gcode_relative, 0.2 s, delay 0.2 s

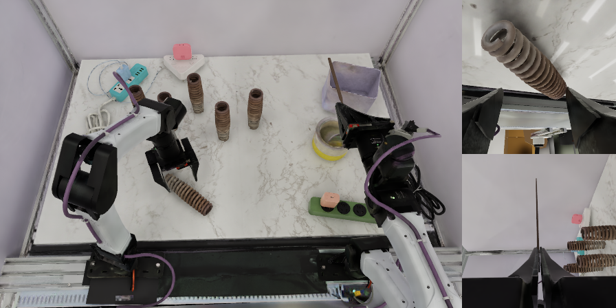R 304 -237 301, 100 9 -1, -1 0 -100, 3. L 219 171 70, -15 -12 -98, 41 -91 4, 75. Camera -184 15 936, 49 1 -87, 2 -100 -1

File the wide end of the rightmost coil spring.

T1 G91 G1 X0.0 Y0.0 Z0.0 A0.0 B0.0 C0.0 S0.0
T2 G91 G1 X0.7 Y0.2 Z0.1 A-0.2 B0.1 C0.8 S75.6
